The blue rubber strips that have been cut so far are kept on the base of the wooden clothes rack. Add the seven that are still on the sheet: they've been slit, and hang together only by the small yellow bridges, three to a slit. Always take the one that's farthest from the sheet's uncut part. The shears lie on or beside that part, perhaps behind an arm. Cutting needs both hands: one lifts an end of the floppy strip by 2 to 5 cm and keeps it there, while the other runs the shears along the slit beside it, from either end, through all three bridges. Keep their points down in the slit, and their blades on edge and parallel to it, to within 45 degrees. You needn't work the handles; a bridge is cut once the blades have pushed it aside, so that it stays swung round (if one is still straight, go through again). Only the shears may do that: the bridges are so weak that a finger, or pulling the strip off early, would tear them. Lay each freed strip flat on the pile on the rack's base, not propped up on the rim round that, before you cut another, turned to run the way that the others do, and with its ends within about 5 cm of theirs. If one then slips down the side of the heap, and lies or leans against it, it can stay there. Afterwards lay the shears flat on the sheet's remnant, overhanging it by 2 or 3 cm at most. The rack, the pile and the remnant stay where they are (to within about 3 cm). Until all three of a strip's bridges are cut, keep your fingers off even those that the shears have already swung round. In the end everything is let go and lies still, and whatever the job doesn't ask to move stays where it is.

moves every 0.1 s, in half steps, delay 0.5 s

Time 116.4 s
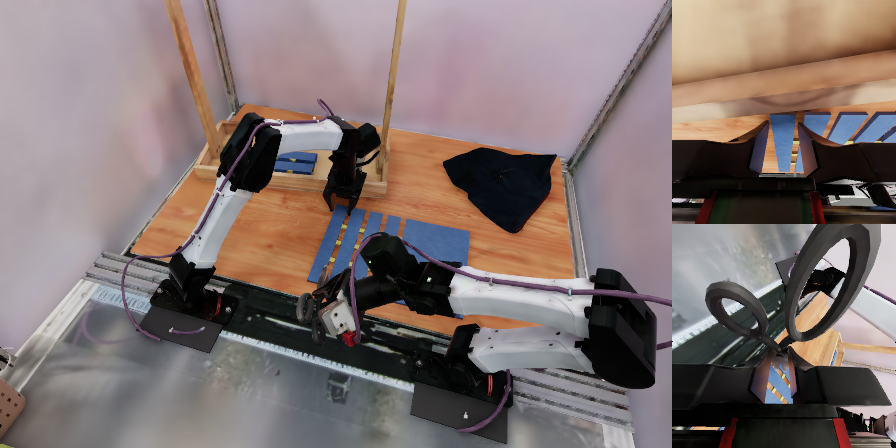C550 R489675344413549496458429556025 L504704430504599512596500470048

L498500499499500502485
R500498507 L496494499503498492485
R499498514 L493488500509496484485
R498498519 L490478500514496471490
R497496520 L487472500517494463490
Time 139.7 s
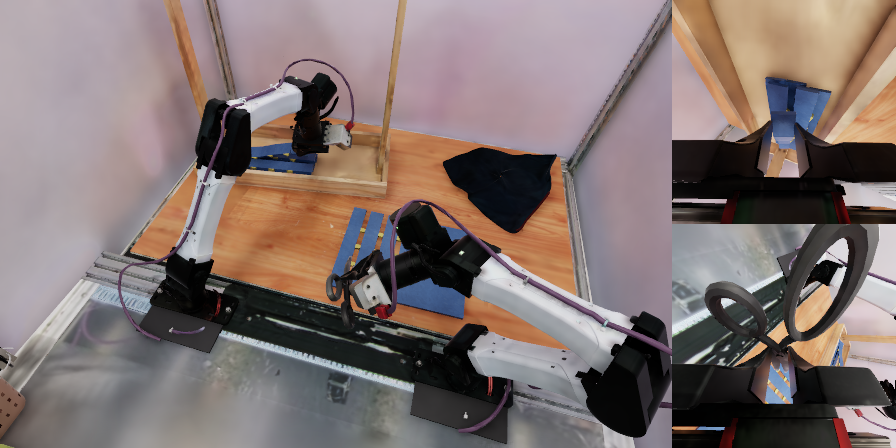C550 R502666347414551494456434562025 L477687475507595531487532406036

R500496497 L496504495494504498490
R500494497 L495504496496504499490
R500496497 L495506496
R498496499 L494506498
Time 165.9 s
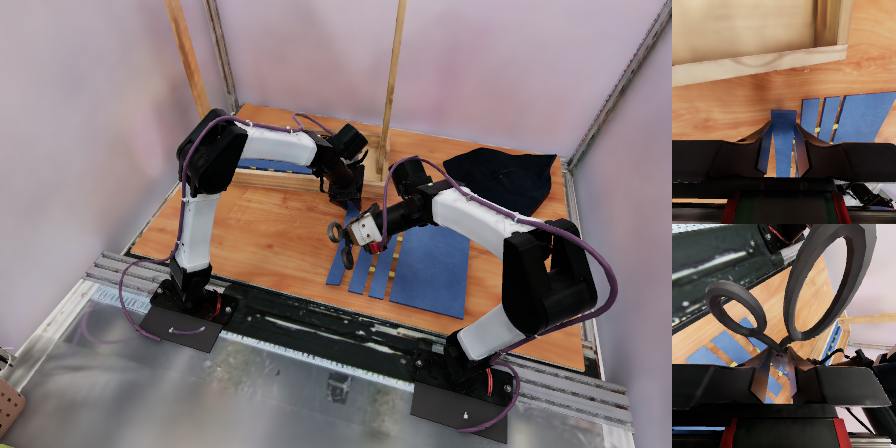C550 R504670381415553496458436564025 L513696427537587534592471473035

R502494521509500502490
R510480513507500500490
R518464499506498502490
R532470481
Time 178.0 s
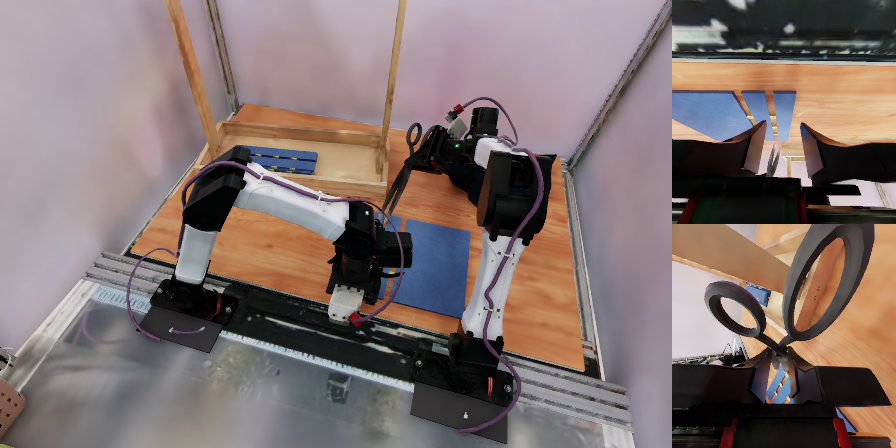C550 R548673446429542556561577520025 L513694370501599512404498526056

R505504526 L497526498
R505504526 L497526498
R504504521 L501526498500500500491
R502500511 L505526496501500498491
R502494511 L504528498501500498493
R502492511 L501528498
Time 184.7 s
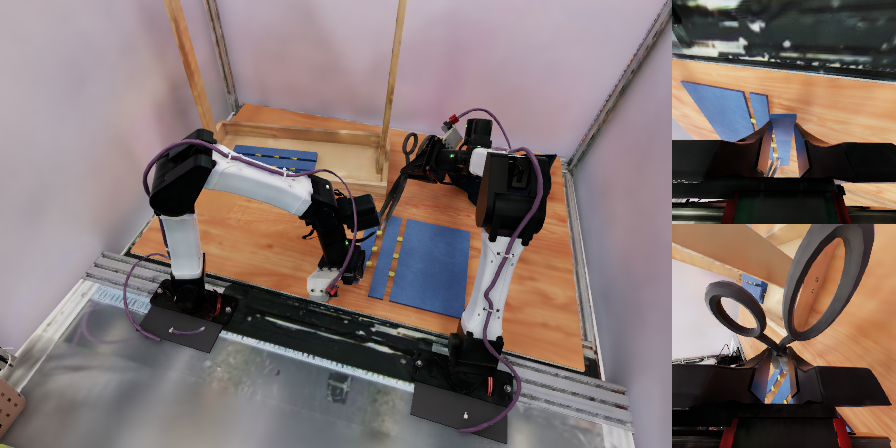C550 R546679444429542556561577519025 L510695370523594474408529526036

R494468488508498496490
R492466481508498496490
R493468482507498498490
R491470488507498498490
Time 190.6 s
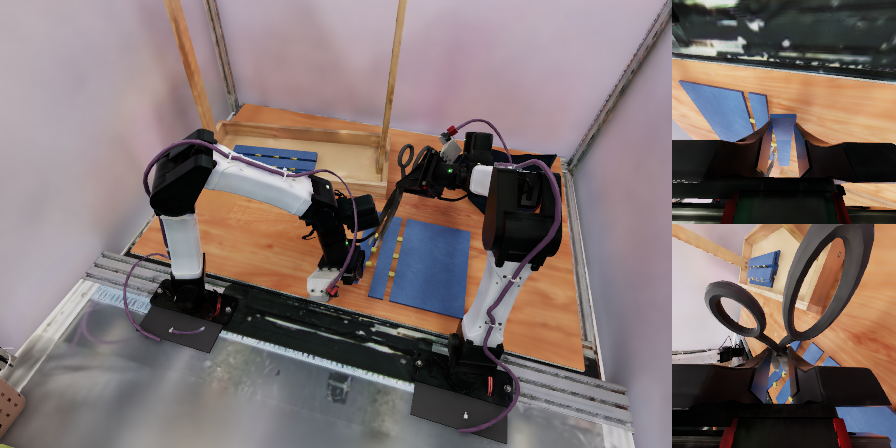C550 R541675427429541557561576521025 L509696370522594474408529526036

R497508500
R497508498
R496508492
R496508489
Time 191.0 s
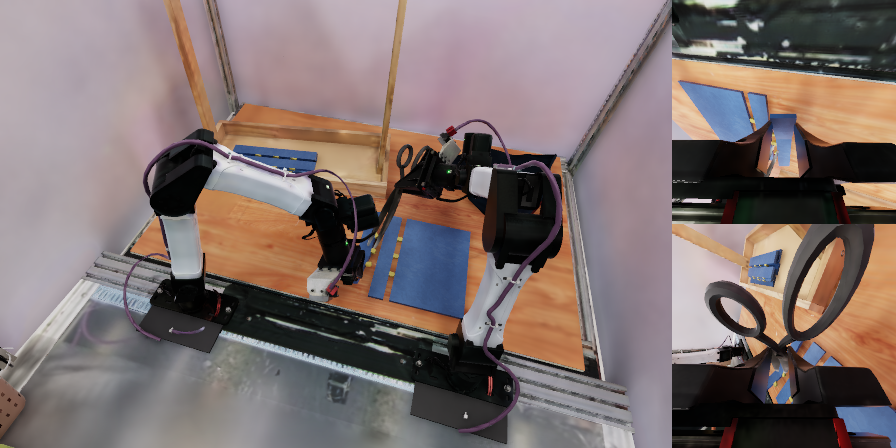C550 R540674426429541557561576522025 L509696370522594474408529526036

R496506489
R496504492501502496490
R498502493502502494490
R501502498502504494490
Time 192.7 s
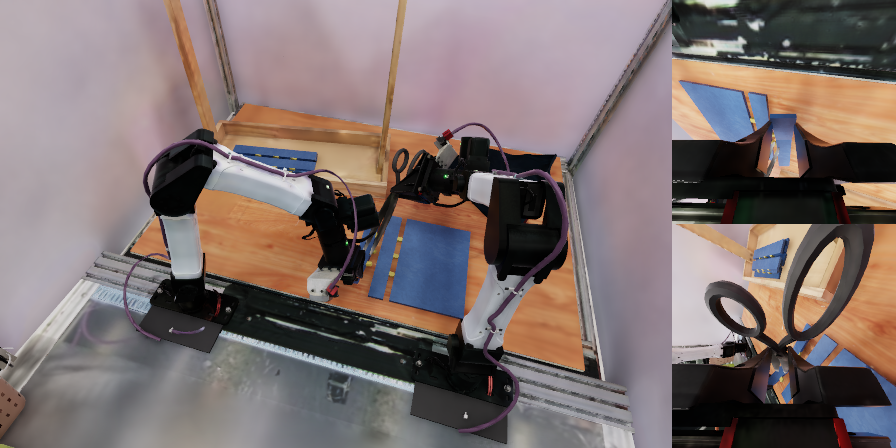C550 R536672420427540556560577523025 L510696370522594474408529526036

R506516499495504496490
R506514499495504496490
R504512501496504495490
R504510501
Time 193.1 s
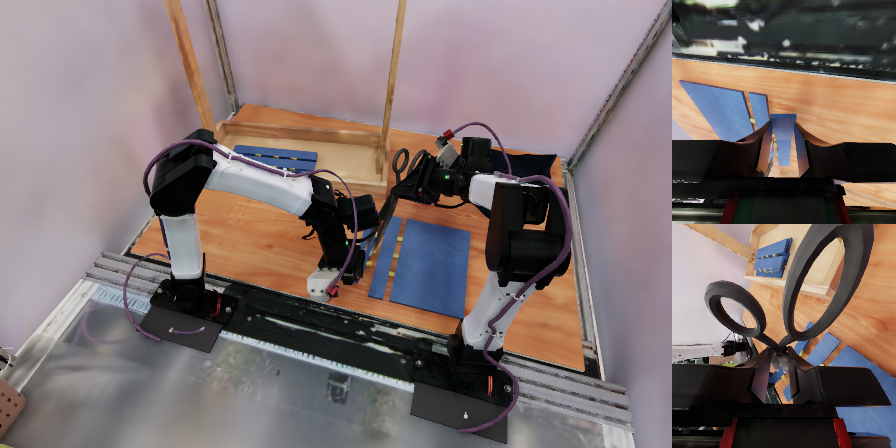C550 R536671418428540556560576524025 L510696370522594474408529526036

R502506501
hold
hold
hold
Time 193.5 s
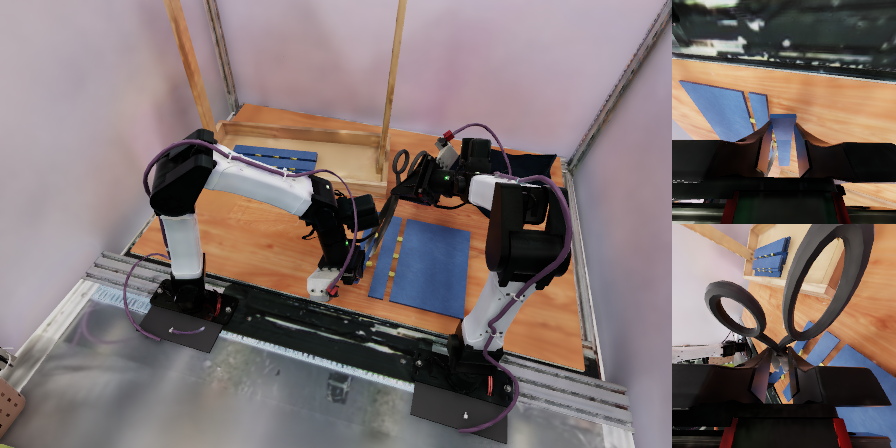C550 R536672418428541556561576522025 L510696370522594474408529526036

hold
R503502500
R503506500
R503506500
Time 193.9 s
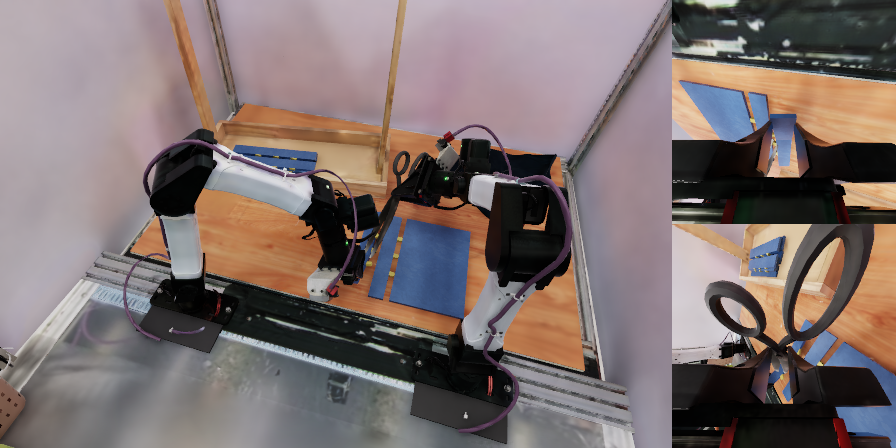C550 R537673418430543557562575520025 L510696370522594474408529526036

R503506500
R503504500
R503504500
R501504496
R500502490
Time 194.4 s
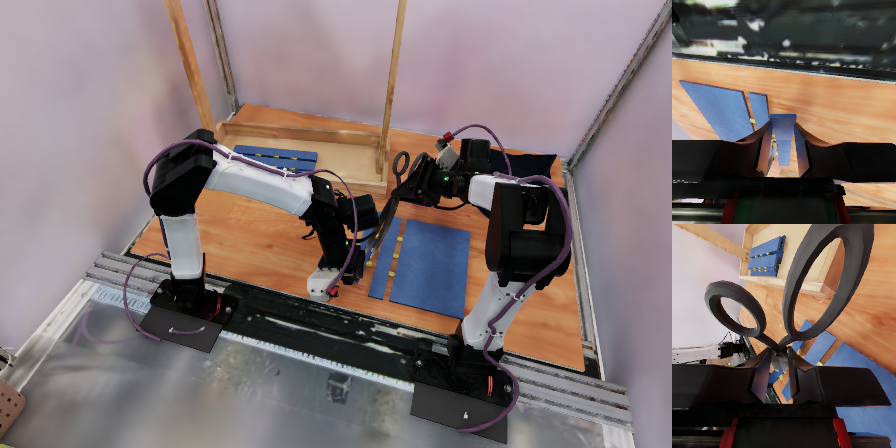C550 R537673418430543557563575521025 L510696370522594474408529526036

R499500492
R500492497
R500484503
R501482506507500500490
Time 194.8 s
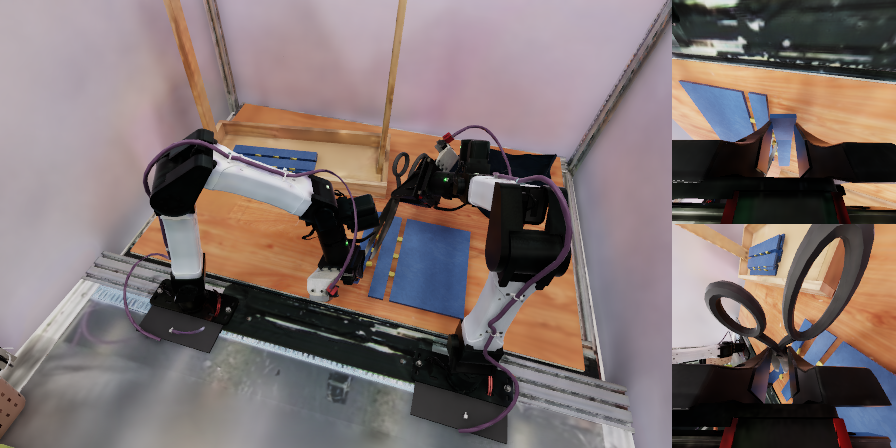C550 R537674417430544556563575520025 L510696370522594474408529526036

R498480499507500500490
R496480492507500500490
R496482492506500502490
R496488495
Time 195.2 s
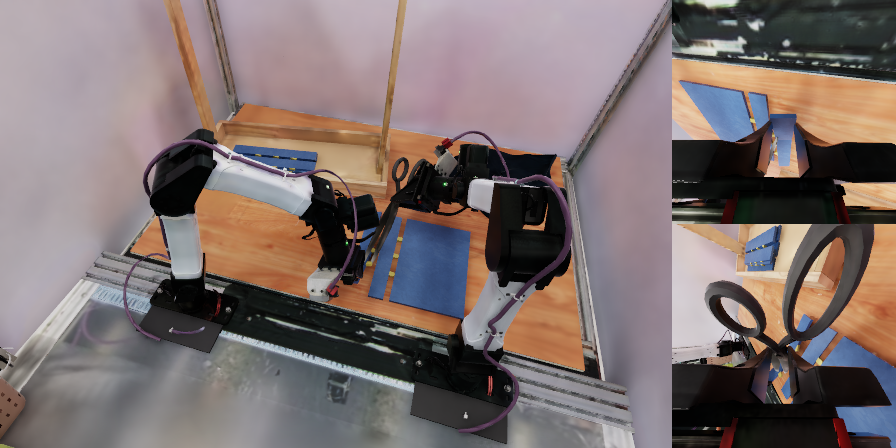C550 R536676416430545555563576518025 L510696370522594474408529526036

R497492500
R497496500
R497496500
R497496500
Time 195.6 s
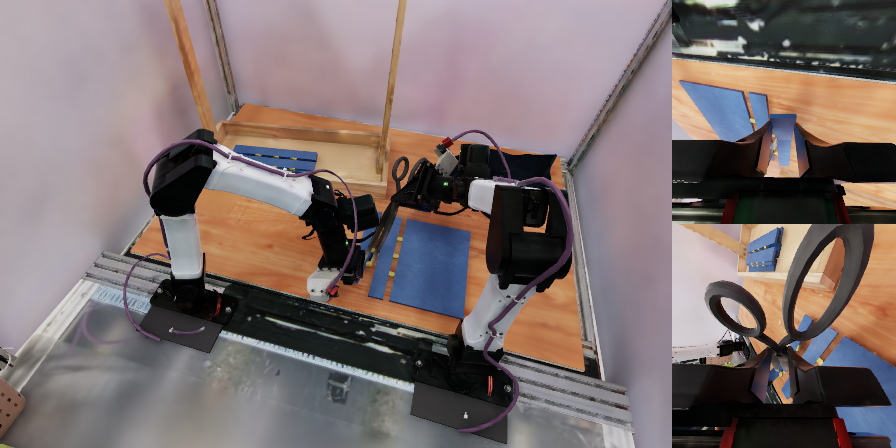C550 R536675415430544556563575520025 L510696370522594474408529526036

R494494495
R490494490
R490494490
R490492493
R494494498
R496496499
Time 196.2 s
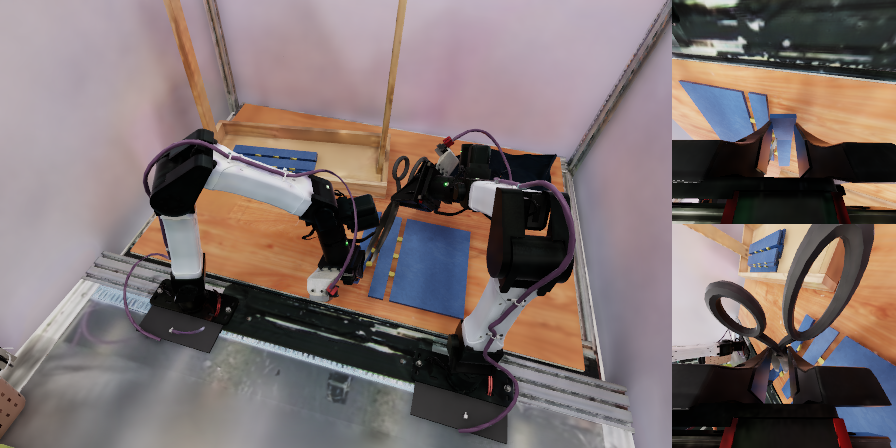C550 R536674415430543557563575521025 L510696370522594474408529526036

R496498499
R496496499
R492496494
R490496490
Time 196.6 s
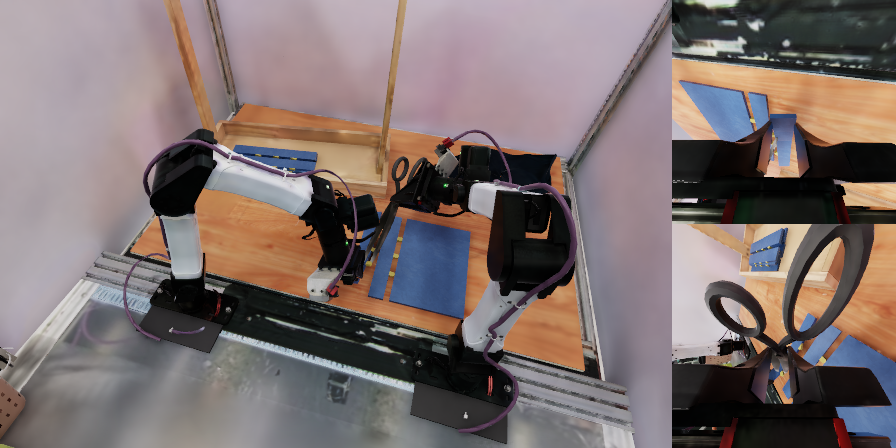C550 R536673413430543557563575521025 L510696370522594474408529526036

R490496490
R493496492
R492498491
R491498488
R490498483
R487498480
R489498484
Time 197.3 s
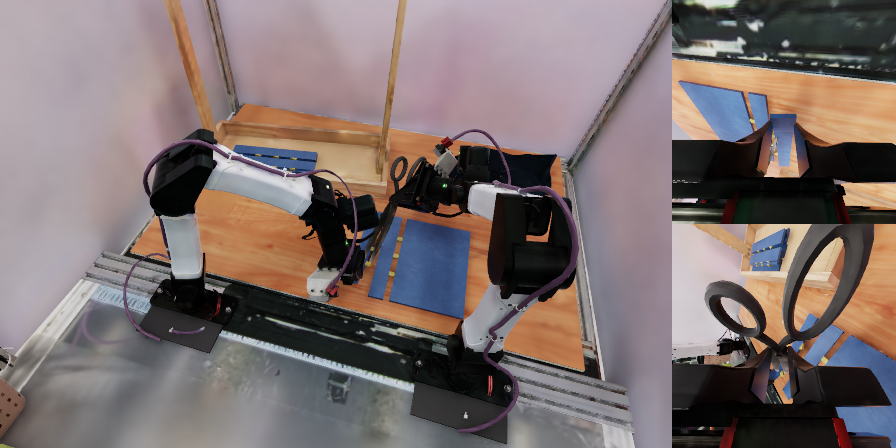C550 R535673413430542557563574523025 L509696370522594474408529526036

R492498491
R495500496
R500500500
R498500493
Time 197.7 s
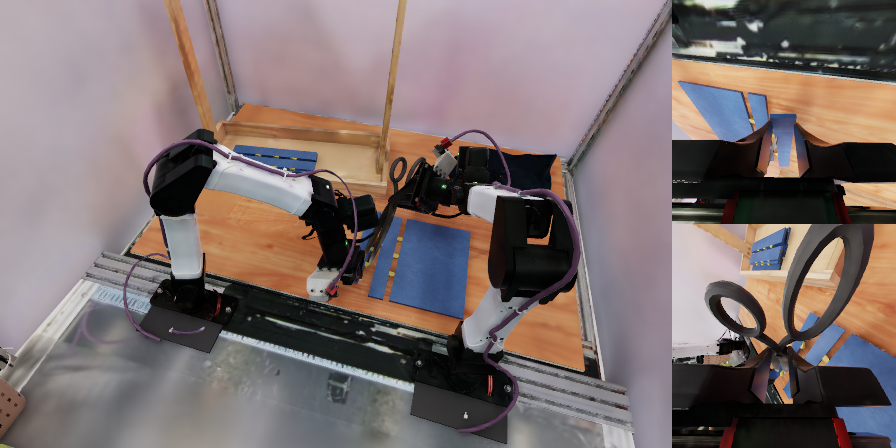C550 R534672412430542558563574523025 L509696370522594474408528526036

R497500488
R512482491
R527464500
R537468507
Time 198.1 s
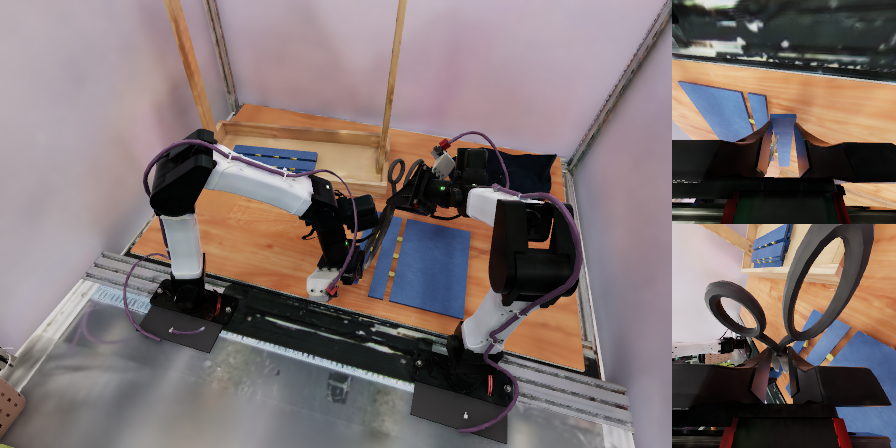C550 R533672410430542557563575522025 L509696370522594474408528526036

R542472514
R540478517504496498490
R528486513504492498490
R520494510503490500490
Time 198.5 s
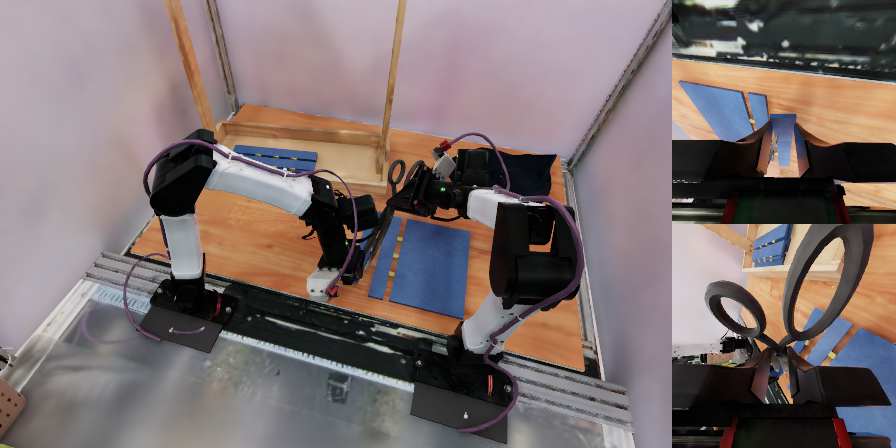C550 R533672409429542557562575521025 L509696370522594474408529526036

R520498510502492501490
R522504511499492502490
R523504512499494502490
R518502513499494502490
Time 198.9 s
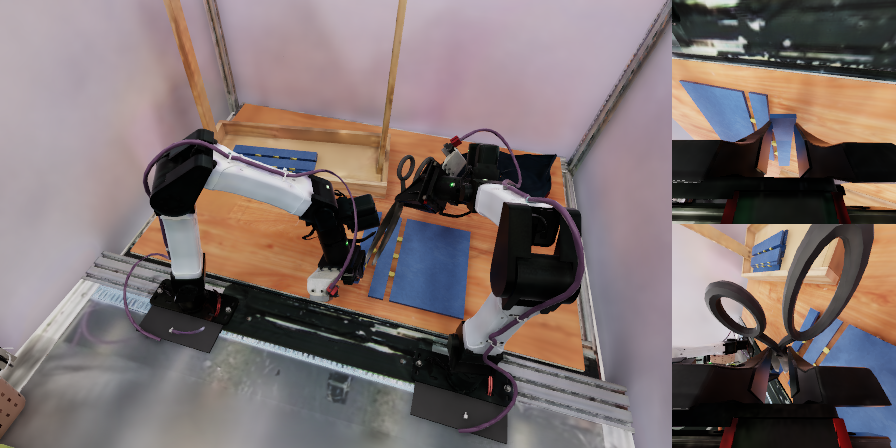C550 R538669410432543559563575518025 L510696370523594474408529526036

R510500510500492503490
R504498508500492503490
R504498508500492503490
R506498509500492503490
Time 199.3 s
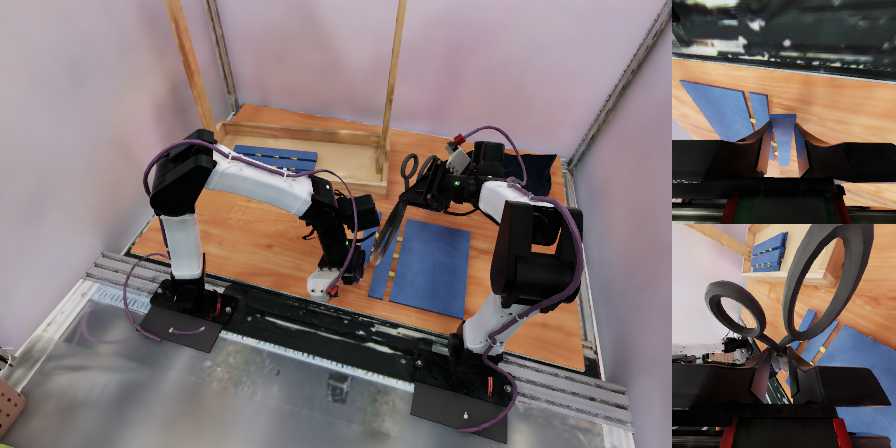C550 R540668410431543558563575519025 L510696370523594474408529526036

R506498509500492503490
R505498506500494503490
hold
hold
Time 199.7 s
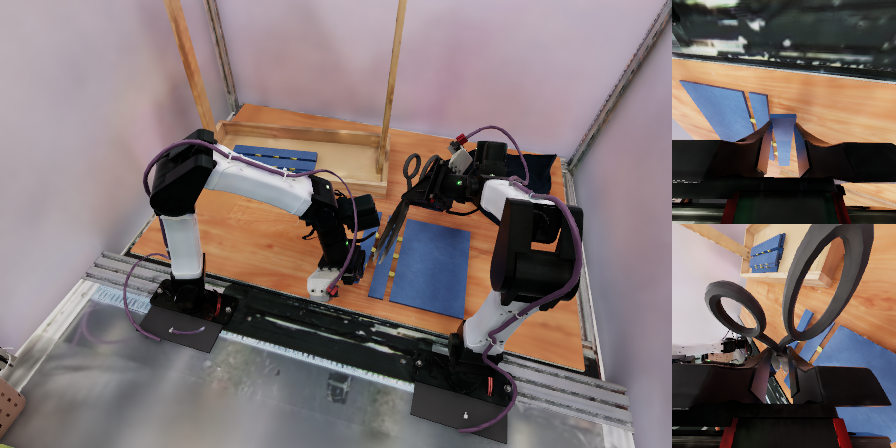C550 R542669410431544558564575519025 L510696370523594474408529526036

hold
hold
hold
hold
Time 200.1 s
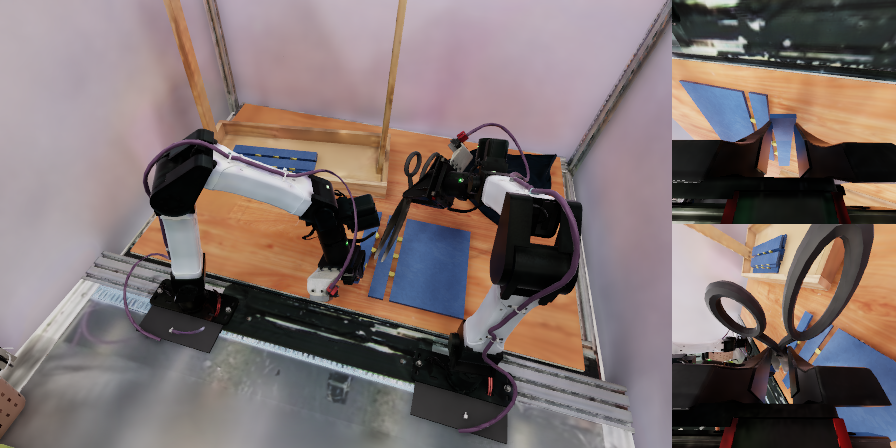C550 R542668412430543557563575521025 L510696370523594474408529526036

hold
R501502526
R501504548
R503506577
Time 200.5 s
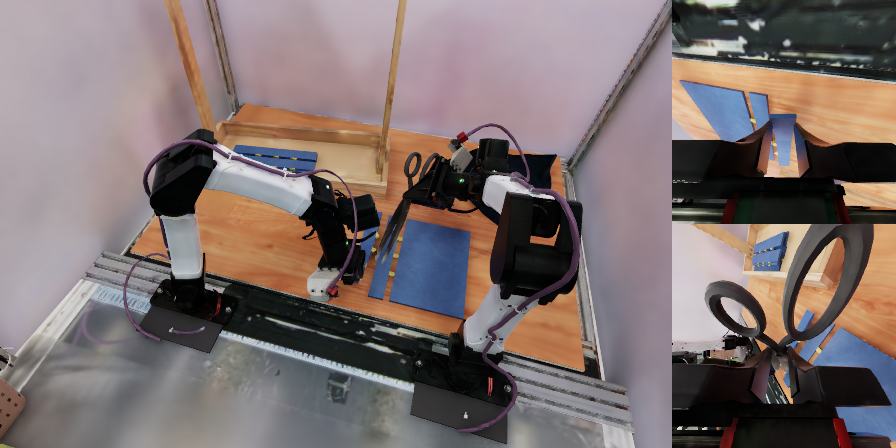C550 R542668411429542556562575522025 L510696370523594474408529526036

R505506591
R499504574
R496500569
R493500562
R495498564
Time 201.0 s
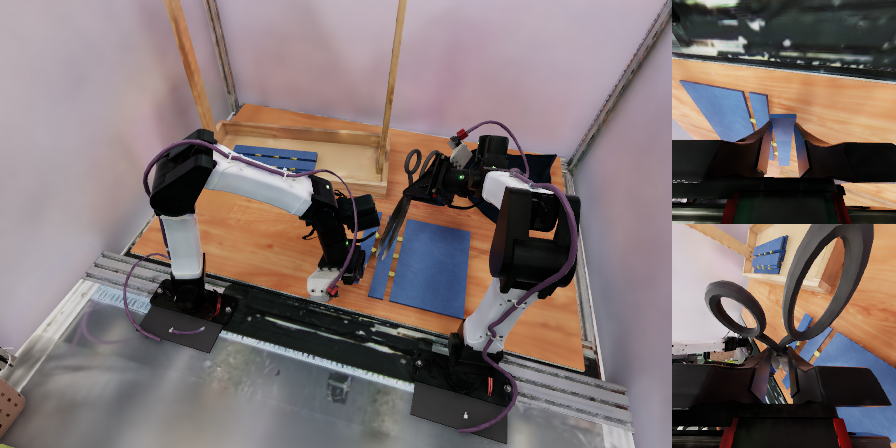C550 R543668415429542556562576522025 L510696370523594474408529526036

R495500544
R492514524497506500490
R487524510
R486528509
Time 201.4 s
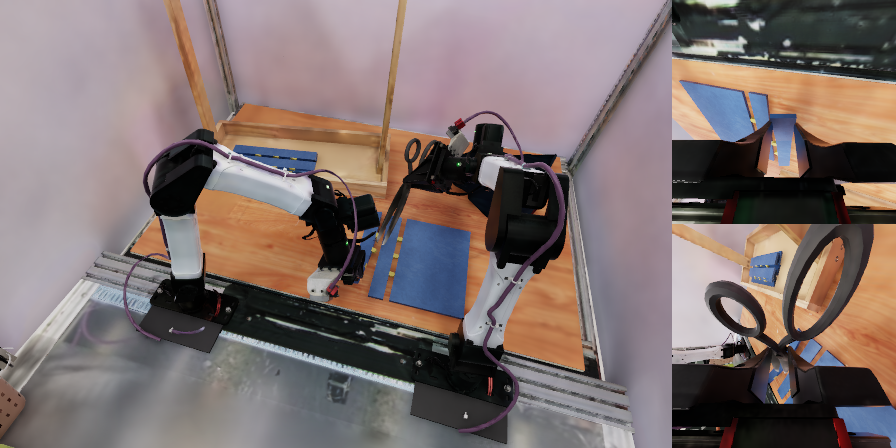C550 R544670427428542555561576522025 L510696370523594474408529526036

R488530509
R492526504
R494522501498504496490
R494520498498504496490
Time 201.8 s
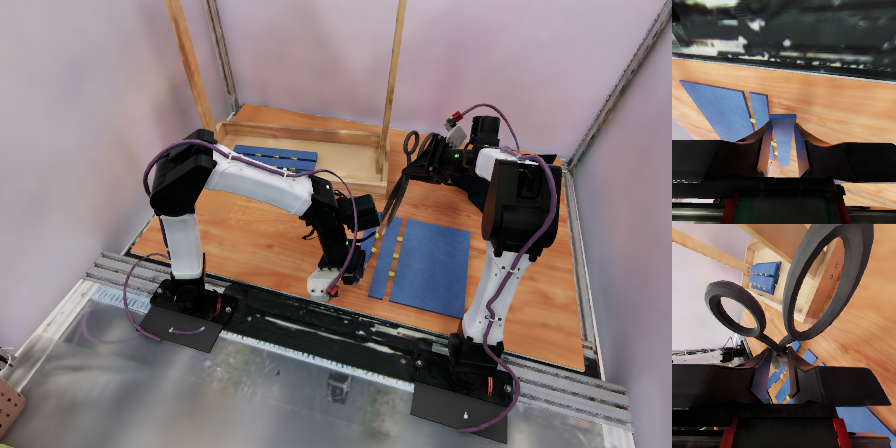C550 R544670434428541556561576523025 L510696370523594474408529526036

R494520498497504498490
R493522492498504496490
R492524487497504498490
R495524484497506498490
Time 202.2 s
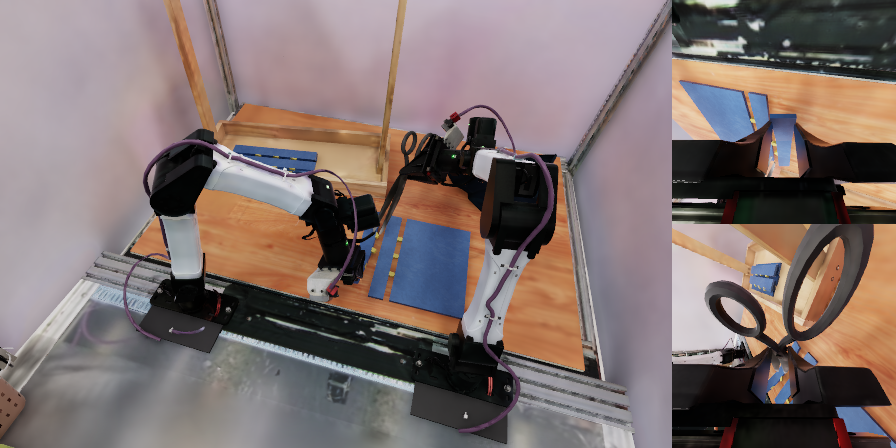C550 R543671435427540556560576523025 L510696370522594474408529526036

R498514486498506496490
R501506488501506496490
R500496490504504495490
R500490493505504496490
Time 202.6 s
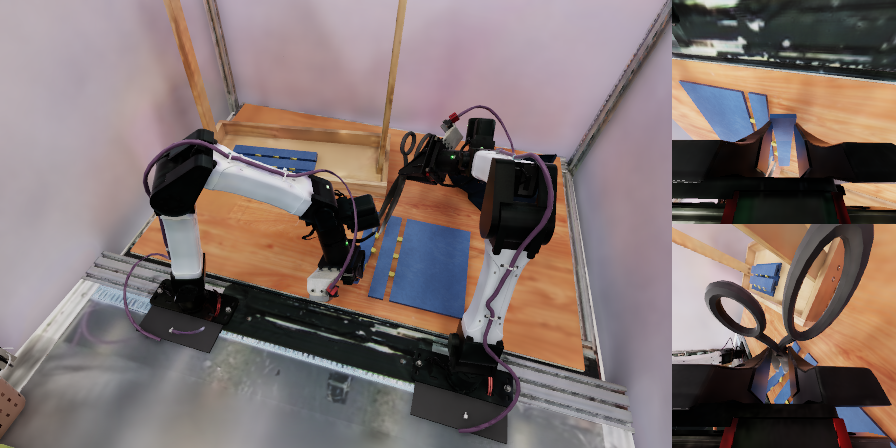C550 R542672435427540555560576523025 L510696370522594474408529526036

R501486496505504496490
R501482498506504495490
R501480498506504495490
R501480498506504495490
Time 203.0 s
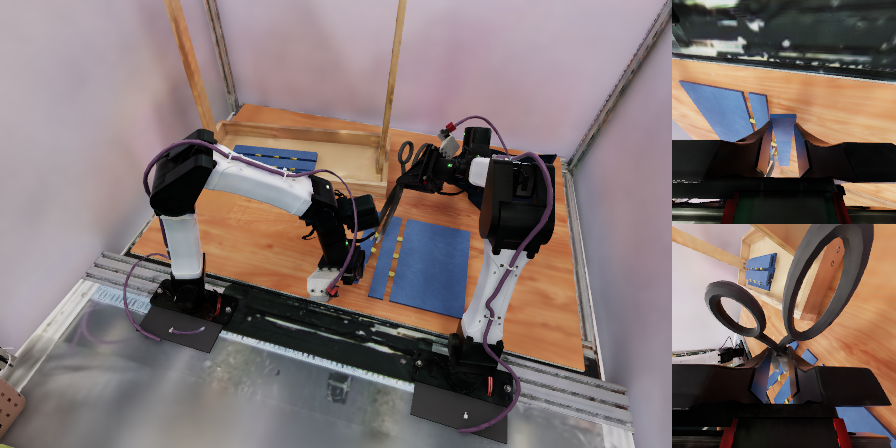C550 R542677432427542554560577520025 L510696370522594474408529526036

R500480497505504496490
R501480498507502498490
R502484501
R502494501
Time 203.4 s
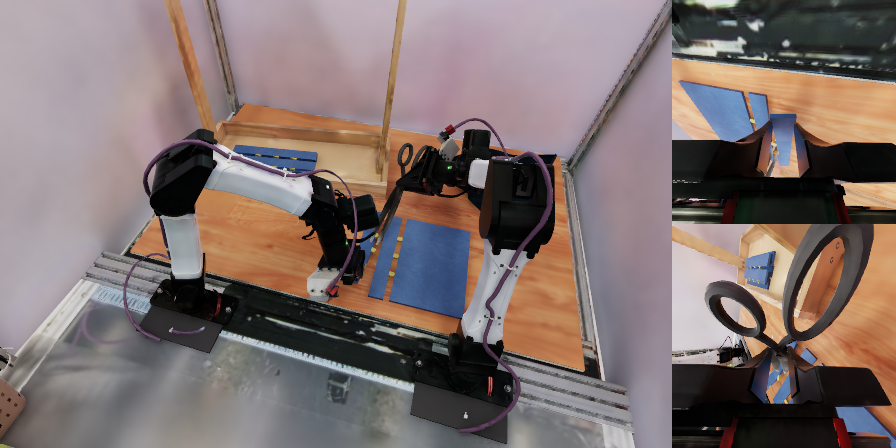C550 R542678432427542554560577520025 L510696370522594474408529526036

R502504501
R500508500
R500508500
R502506501
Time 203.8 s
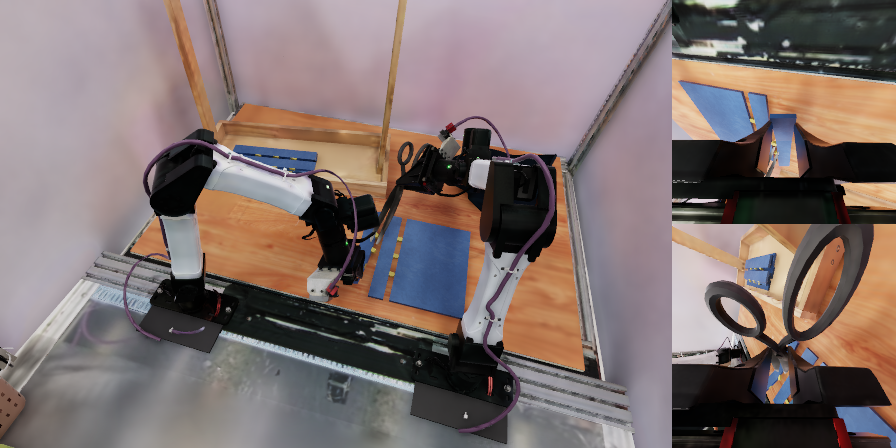C550 R541676431429542556562576521025 L509696370522594474408529526036

R496508489
R492510481
R492508481
R494498488
R496484499
R498480503
R496482495
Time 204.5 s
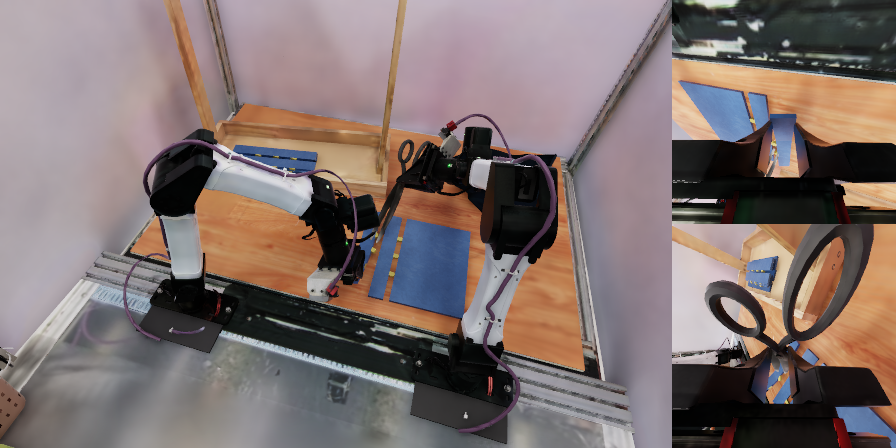C550 R541676431429542557562576522025 L509696370522594474408529526036

R494484488
R494488488
R495492494
R496496499
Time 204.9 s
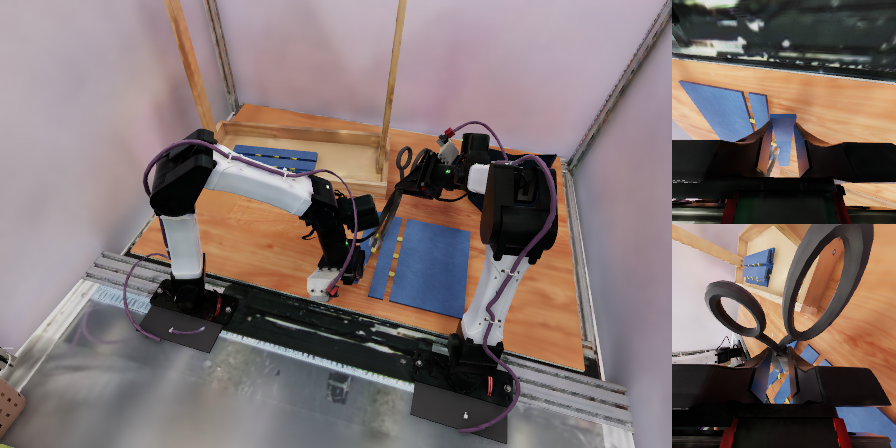C550 R541678429429543556562576520025 L509696370522594474408529526036

R497498500
R494498495
R490496490
R492496491
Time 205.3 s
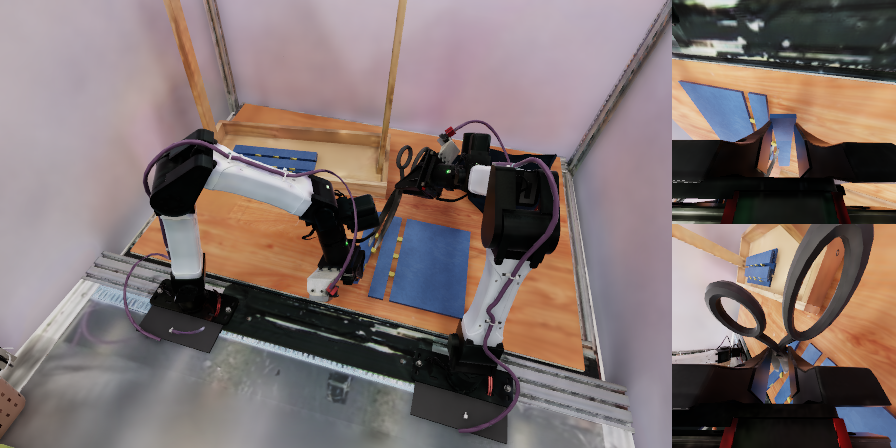C550 R540676428429542556562576521025 L509696370522594474408529526036

R495494494
R497494498
R498496499
R495496494
R493494490
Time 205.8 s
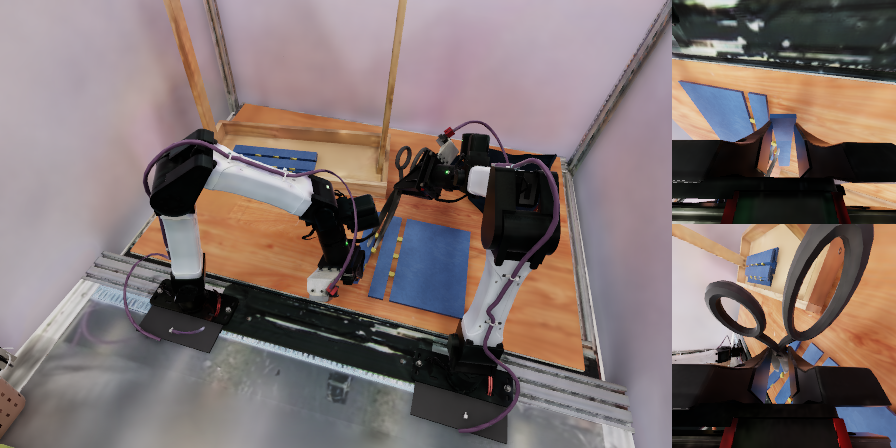C550 R539676427429542556562576521025 L509696370522594474408529526036

R490494487
R486494485
R486496482
R486500479
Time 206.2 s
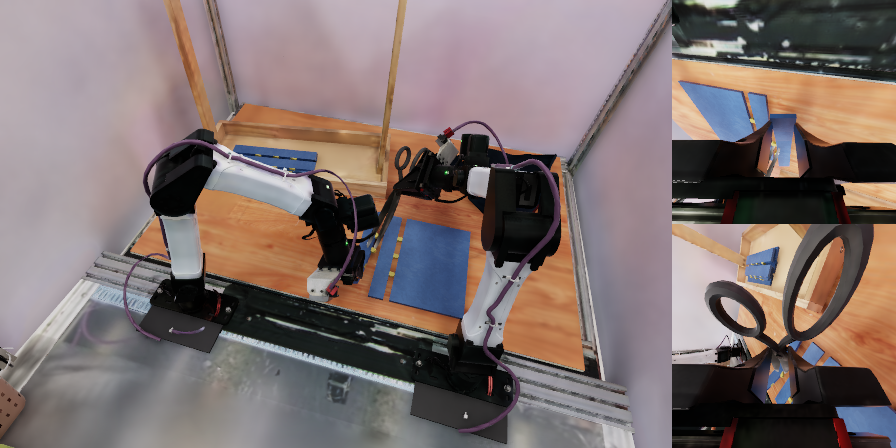C550 R539676426429542557562575521025 L509696370522594474408529526036

R488500483495498504490
R488500486495498504490
R490500490495498504490
R492500491495498504490
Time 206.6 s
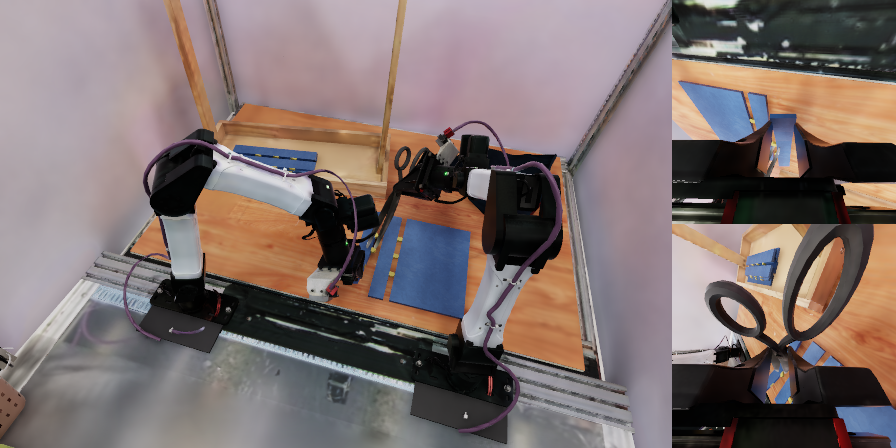C550 R539675425430542558563574522025 L509696370522594474408529526036

R488500486495498504490
R487502480495498504490
R499484482495498504490
R513466490495498504490
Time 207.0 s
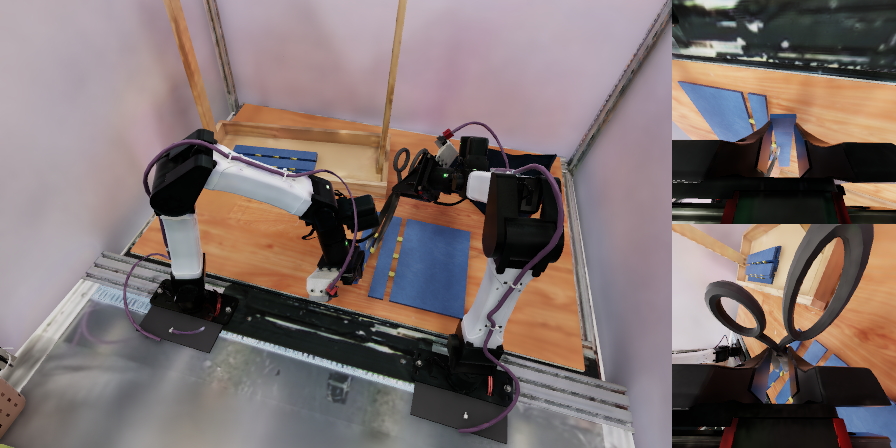C550 R538675424430542558563574522025 L509696370522594474408528526036

R536462495
R551462498
R559462501
R553466502506496502490
R531472498506492502490
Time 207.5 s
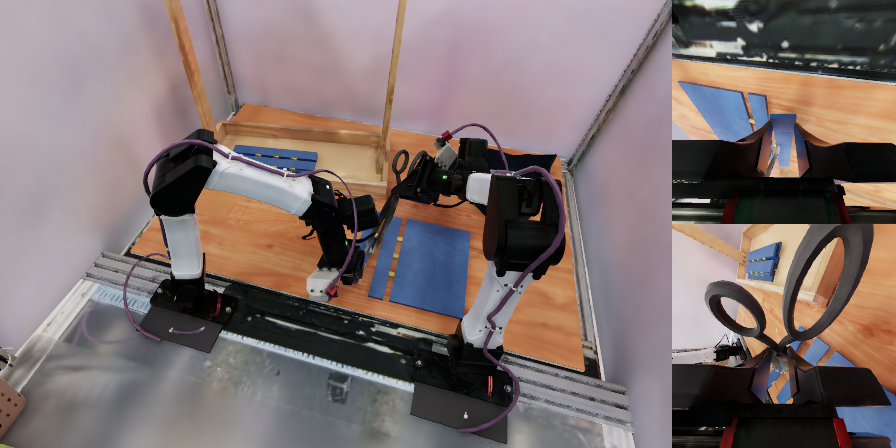C550 R537675422430543557563574522025 L509696370522594474408528526036

R520474497505490504490
R515474496505488504490
R518472499506488505490
R520472500506490505490
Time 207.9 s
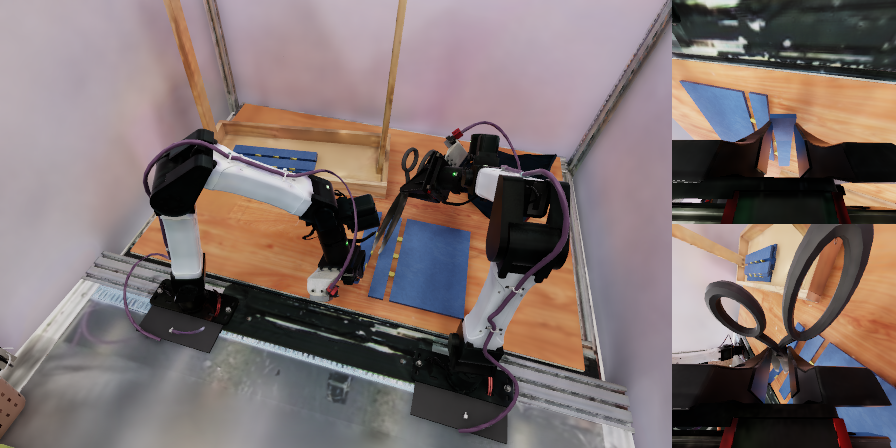C550 R544673421432545558564575517025 L510696370523594474408529526036

R523476502506492505490
R522480501504492505490
R517480500504490505490
R510480500502490507490
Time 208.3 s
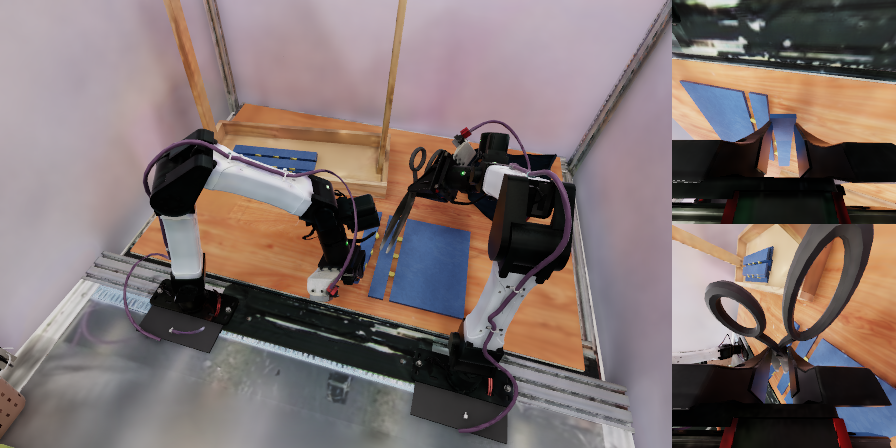C550 R547672421432545558564575517025 L510696370523594474408529526036

R507484500502490507490
R503490500501492506490
R503490500500492507490
R502490501502492507490
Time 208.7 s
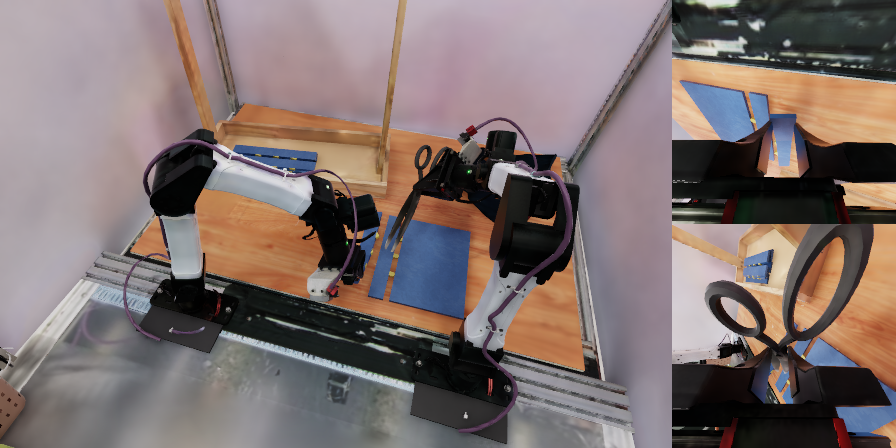C550 R550670421432545558565574518025 L510696370523594474408529526036

R503490502502492507490
R503492502502492507490
R502498501499494504490
R498508499496496505490
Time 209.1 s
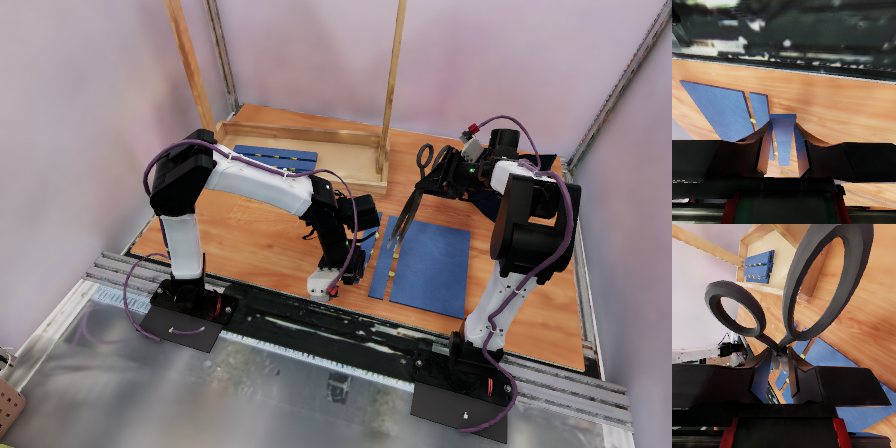C550 R551670421432545558565574519025 L510696370523594474408529526036

R496514495493498502490
R496510495
R497506498
hold
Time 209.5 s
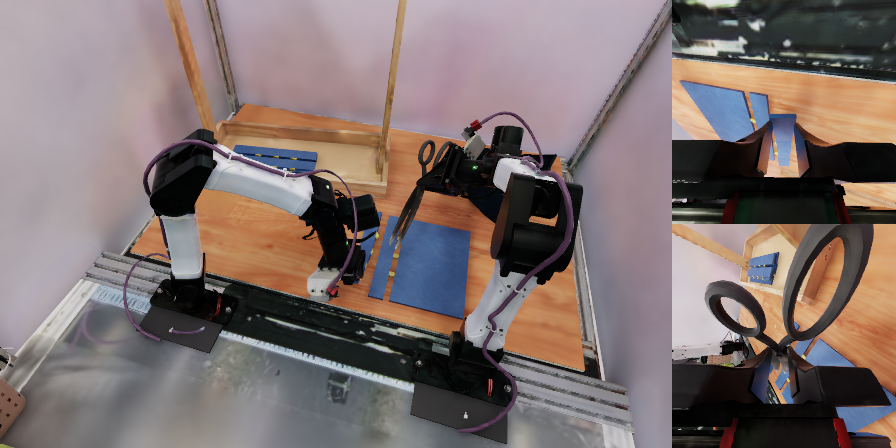C550 R552667421430542558563574522025 L510696370523594474408529526036

hold
hold
L486476509503490502490
L474452518508480503490
